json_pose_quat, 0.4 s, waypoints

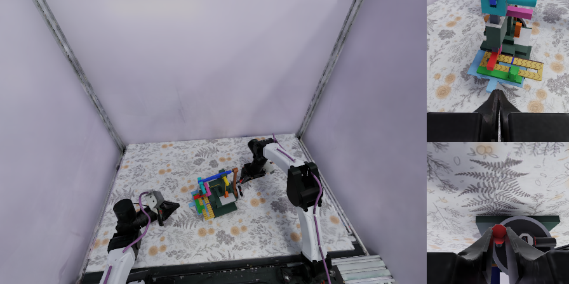R 411 -129 60, -6 25 -97, -97 -26 -1, 15. L 251 182 178, 51 -85 -13, -86 -51 1, 0. Camera -95 53 879, 70 -5 -72, -9 -100 -2
{"right": {"position": [0.411, -0.129, 0.060], "rotation": [0.081, -0.787, 0.603, 0.098], "gripper": 0.015}, "left": {"position": [0.251, 0.182, 0.178], "rotation": [0.326, 0.656, -0.370, 0.572], "gripper": 0.000}}

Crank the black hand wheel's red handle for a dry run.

{"right": {"position": [0.372, -0.140, 0.024], "rotation": [0.067, -0.786, 0.603, 0.115], "gripper": 0.009}}
